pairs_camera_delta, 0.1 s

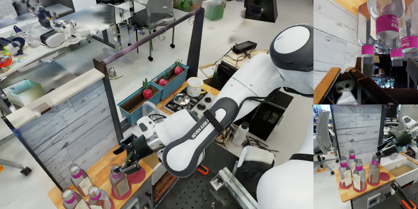R -151 214 762, -80 51 33, 17 70 -69, 72. Camera 919, 0 -71 -71

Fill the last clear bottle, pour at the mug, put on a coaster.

position x=-28 y=-4 z=-10 rotation rx=+1.2 ry=+3.9 rz=-5.4 grip=-1
